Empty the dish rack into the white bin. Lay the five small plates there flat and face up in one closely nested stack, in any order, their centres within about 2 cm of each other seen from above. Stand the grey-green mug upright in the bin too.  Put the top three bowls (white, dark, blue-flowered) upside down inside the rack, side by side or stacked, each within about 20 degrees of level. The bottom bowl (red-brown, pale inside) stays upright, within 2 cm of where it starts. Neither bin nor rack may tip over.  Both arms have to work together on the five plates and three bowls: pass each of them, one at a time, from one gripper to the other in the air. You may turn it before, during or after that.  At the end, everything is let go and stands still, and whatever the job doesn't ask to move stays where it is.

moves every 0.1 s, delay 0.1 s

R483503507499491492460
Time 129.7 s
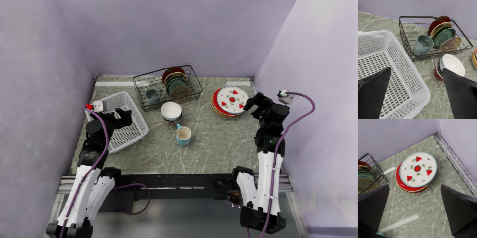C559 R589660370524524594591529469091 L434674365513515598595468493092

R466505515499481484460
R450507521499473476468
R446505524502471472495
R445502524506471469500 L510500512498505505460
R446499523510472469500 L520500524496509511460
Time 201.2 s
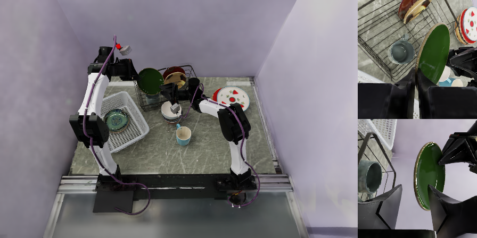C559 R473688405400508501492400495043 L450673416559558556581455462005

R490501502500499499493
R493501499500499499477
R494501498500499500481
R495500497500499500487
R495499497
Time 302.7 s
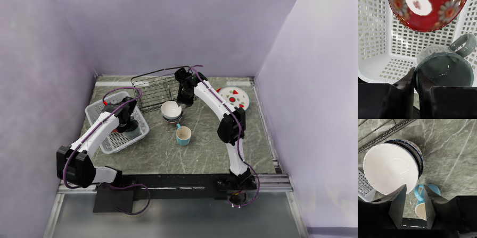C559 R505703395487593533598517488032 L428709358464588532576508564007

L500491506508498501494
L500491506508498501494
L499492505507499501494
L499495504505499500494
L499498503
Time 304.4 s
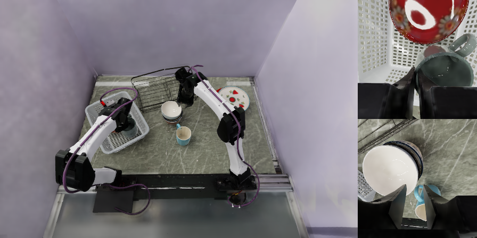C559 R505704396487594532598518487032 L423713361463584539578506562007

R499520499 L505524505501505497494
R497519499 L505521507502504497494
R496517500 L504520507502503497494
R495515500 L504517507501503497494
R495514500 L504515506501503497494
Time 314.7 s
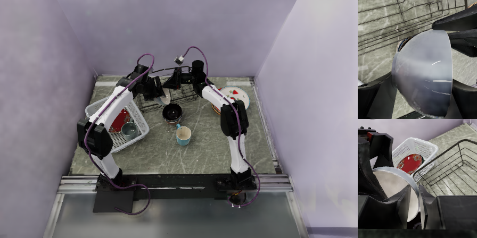C559 R478678412401508509512540591017 L476688397541575551588453498059

R513492503 L496488503504498501490
R524489503 L496489502503498501490
R533485502 L496490502503498500490
R546488503497505497515 L488497517507499511490
R552496502493508494516 L480506531511499522490
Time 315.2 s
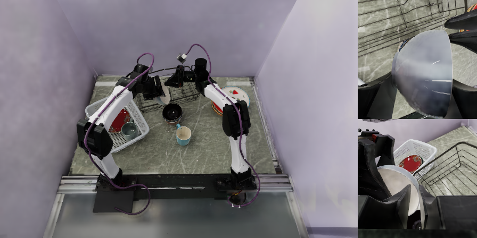C559 R484673413401507512514538591021 L475687398539575553589455497059

R545514498488512490511 L473512543513500532490
R536532495484514487500 L469526549512500539490
R527548494481516485500 L467536548507500543490
R525556496480518483500 L464536545506499545490
R525558495480518481500 L462527544505499545490
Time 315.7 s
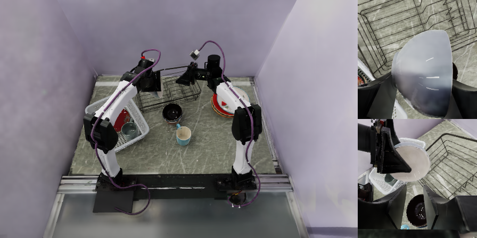C559 R498673413406519527533546583032 L466690413511575565599494491059

R525556493481518480500 L461521541505499546490
R526554490482517479500 L460517539503498547490
R528554487483516479500 L460519536501497548490
R528554484483515478500 L461520533498496548490
R528554481483513477500 L461521529496495549490
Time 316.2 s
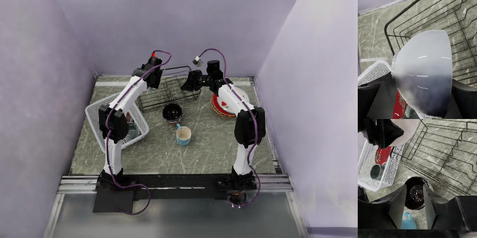C559 R506686412420543541559549564032 L454694429475567570590543491059

R528553477483512476500 L461522526494494549490
R530553474482511475500 L461523523492493549490
R533551471482510474500 L465533520492492545490
R536549470482509474500 L467544517493492542490
R528539475486506480500 L474536509495493531490
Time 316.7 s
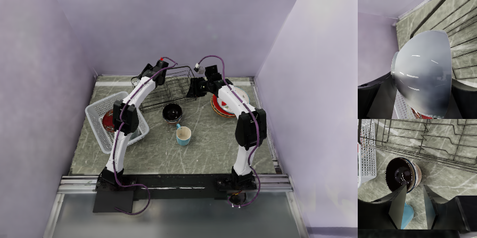C559 R515699407440568542579540546032 L444703439444552565559580488059

R519529480490503486500 L481523503497494521490
R510520485493500492500 L486512499499494513490
R505515488495499495500 L489507497500494509490
R503513489496498497500 L490510496500494508490
R502512490497498497500 L490511496499494507490
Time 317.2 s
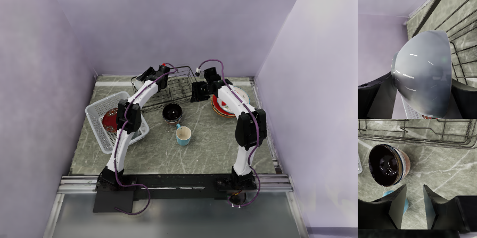C559 R519703404449576540584535541032 L442706440437545564549586487059

R502511491497498498500 L491512497499495506490
R502510493497498498500 L493513497498496505490
R501506496 L495509497498498503490
R500503499 L496503498
R500502500 L497499498
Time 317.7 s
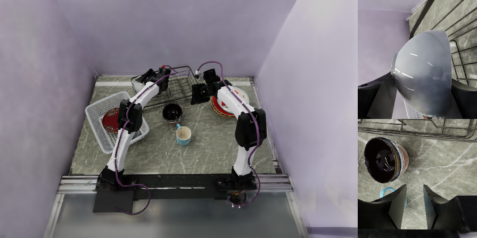C559 R520706402450578537584534542032 L440710440433542561544589488059

R500502500 L498498499
R499502500 L499498499
L499497500
L500497500
L500497500
L500497500
L500497499
L500497500
L500498500
L501497500
L501497500
L501497500
L501497500
L501497500
L503500498
L505503496
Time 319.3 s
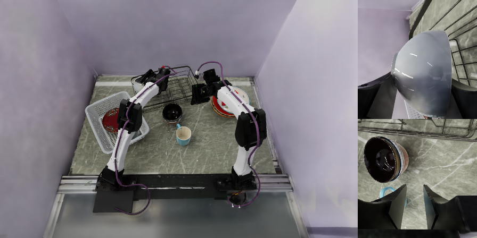C559 R520706402450578537584534542032 L439710439432542560544589488059

L507506494
L509507492
L509510494503500499490
L507513497504500498490
L506516499505499498490
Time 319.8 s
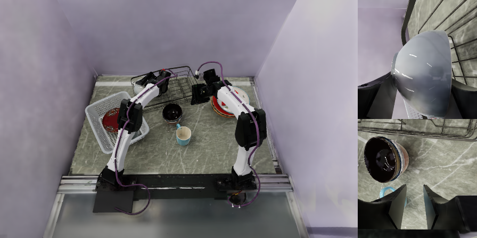C559 R520706402450578537584534542032 L440715437432543560542589484059

L505518500504499498490
L506517501505499498490
L506519501505499498490
L506518501504499498490
L506517501504499498490
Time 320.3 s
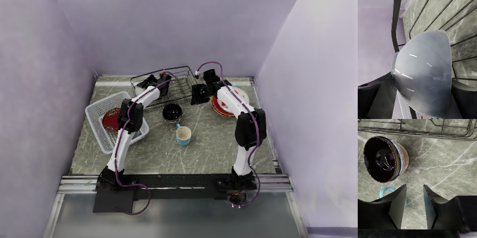C559 R520706402450578537584534542032 L440719437432542560543589485059

L506515501503499498490
L505516501
L505515500502499499514
L505515500502500499511
L505515500502500499511
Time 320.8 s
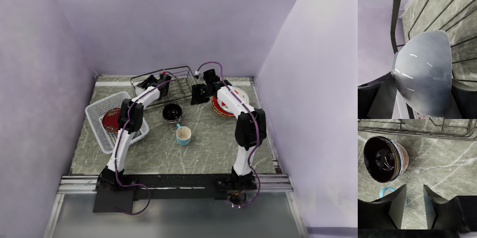C559 R520706402450578537584534542032 L440719438432542561544589488069

L505516499
L504514499
L503511499
L502507499498501497513
L502503499497502493513
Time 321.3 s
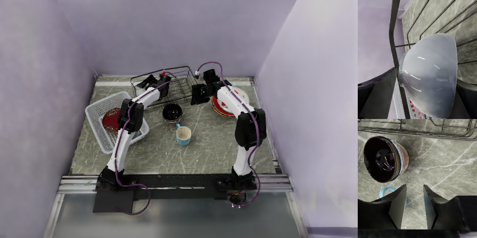C559 R520706402450578537584534542032 L440721438433541561545589490073

L506502498496503490518
L510501497495505486510
L518499495495506484507
L524495495496506482500
L529491494497506481500
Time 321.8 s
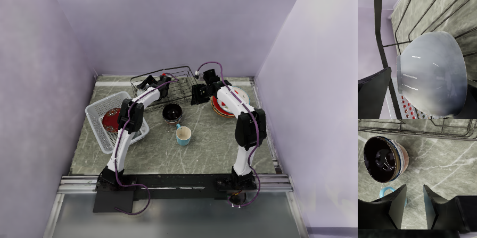C559 R520706402450578537584534542032 L442726436438551560554583484091

L535486494499506480500
L541486493499507480500
L544488491498508481500
L541490491497507483500
L536490491497506485500
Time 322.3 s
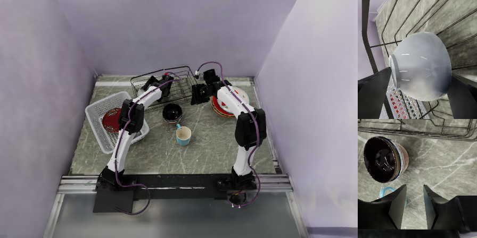C559 R520706402450578537584534542032 L452727434449560561565574481092

L527487494498505486500
L523489496499504488500
L521477495499504489500
L522465495499504490500
L521465495499504491500
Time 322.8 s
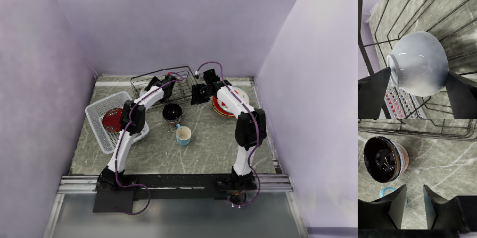C559 R520706402450578537584534542032 L456726433454564561569569479092

L517470496500504493500
L509480496499503495500
L504485496498502496500
L504484497498502496500
L504483498499502496500
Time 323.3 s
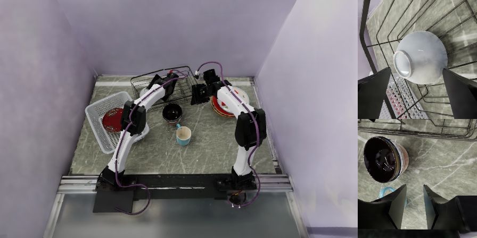C559 R520706402450578537584534542032 L460722432457566561571567478092

L504485499500502496500
L502490498
L501492499
L500494500
hold
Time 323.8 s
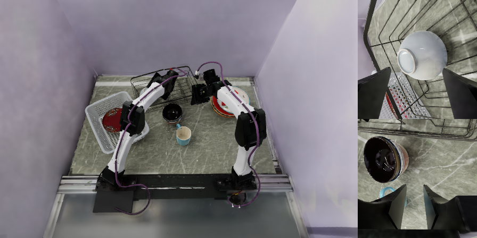C559 R520706402450578537584534542032 L461717432460568562573564477092

L499502500
L500502500
L500502500
L500502500
L499502500
L499502501
L499502500
L500502500
L500502500
L500502500
L499502500
L499502501
L499502500
hold
R504486512504502498508
R507472524508504497508
R510470538513506494507
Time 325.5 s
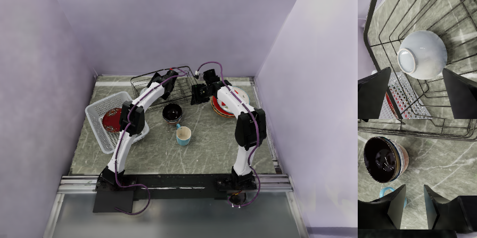C559 R519705403450578538584533542039 L461718431460568562573564477092

R514473547516507492500
R518485543514508491500
R520495546515508490500
R521497550517509490500
R520493550518508491500
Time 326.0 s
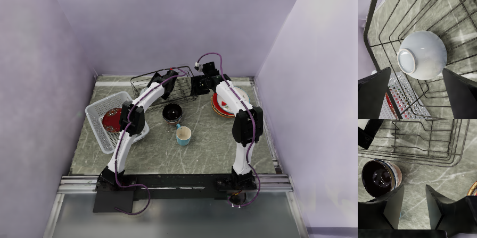C559 R521701416458575551589522540040 L461718432461568562573564477092

R521492555520509491500
R522493559521509491500
R521493556520509492500
R519501554518509493500
R518506552517508493500
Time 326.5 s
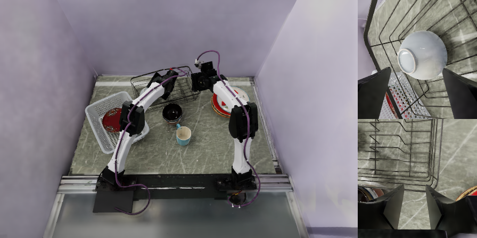C559 R524706431468570564593510535040 L461718432460568562573564477092

R516504547516507494500
R514505539513506495500
R512504531511504497500
R514498524509504497500
R514502520508504496500
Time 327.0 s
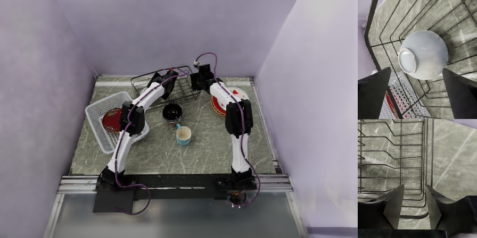C559 R524712440471564571594505534040 L461718432460567562573564477092

R515507517506504496500
R516508515505505496500
R516511513503504495500
R517513510502504495500
R517512508501504495476
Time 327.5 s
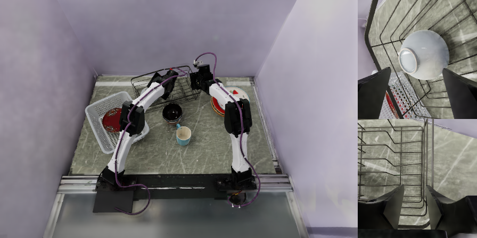C559 R523713443470561574594505534040 L461718432460567562573564477092

R518510507501504495476
R518508507501504495483
R516504507502504496500
R515501507502504496500
R515500507502503496500
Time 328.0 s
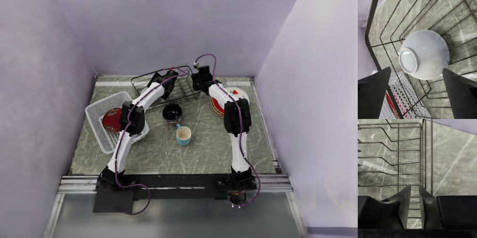C559 R524716443472562573594504533017 L461718432460567562573564477092

R513500506502503496500
R510500505501502497484
R510501504501502498484
R507501503500502499491
hold
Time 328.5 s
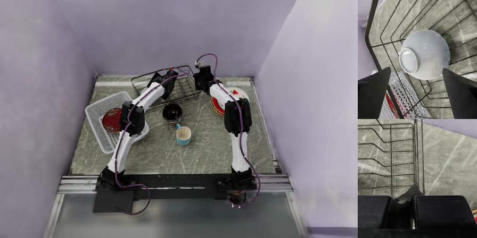C559 R528716445476561575595500531000 L461718432460567562573564477092

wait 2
R502500501
R504500503
R504500503
R507500505
R509500505
R509500505
R509501504
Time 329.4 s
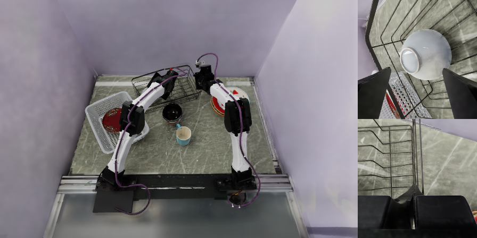C559 R529715446476561576595500530000 L461718432460567562573564477092

R508501504
R506502502
R505502501
R504503499
R503503498
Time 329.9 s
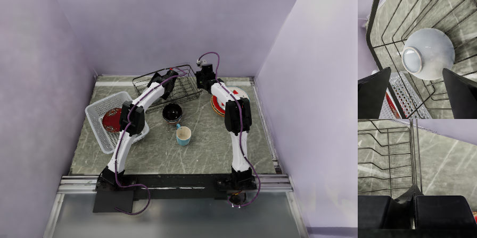C559 R530715448476560576595500530000 L461718432460567562573564477092

R503503498
R503503498
R503503498
R503503498
R502503498
R501503498
R501503498
